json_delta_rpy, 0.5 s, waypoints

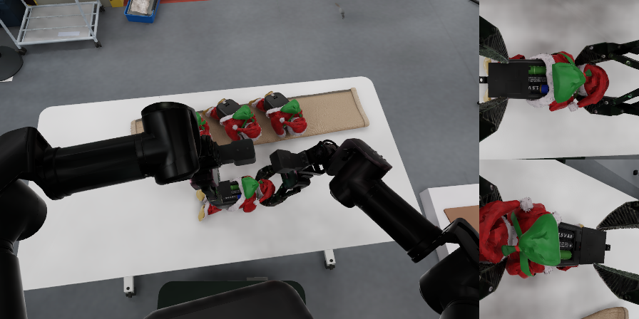R 433 -80 59, -12 63 -77, 98 20 1, 48. L 420 34 128, 0 -19 -98, -99 -12 3, 46. Camera 152 -10 922, 41 -2 -91, -1 -100 1

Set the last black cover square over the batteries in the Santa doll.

{"right": {"position": {"x": 0.1, "y": -0.1, "z": 0.1}, "rotation": {"roll": 0.0, "pitch": -0.1, "yaw": 0.0}, "grip": 0.04}, "left": {"position": {"x": 3.2, "y": -27.7, "z": -15.6}, "rotation": {"roll": 0.2, "pitch": 0.1, "yaw": -0.7}, "grip": 0.38}}
